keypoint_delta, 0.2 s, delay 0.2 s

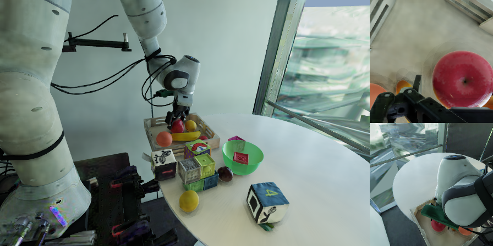R -33 450 802, -20 97 13, 62 2 78, 88. Camera 493, 2 47 88, 100 -4 0

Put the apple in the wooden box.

R503476485
